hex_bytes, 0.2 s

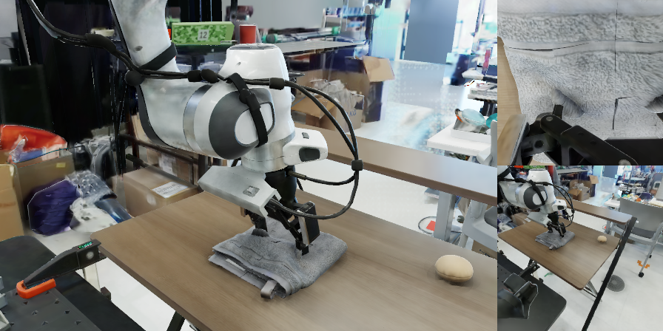R 57 387 648, 15 98 12, -70 2 71, 89. Camera 400, 0 35 94, 100 0 0

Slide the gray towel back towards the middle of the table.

8047F86D7800800800004
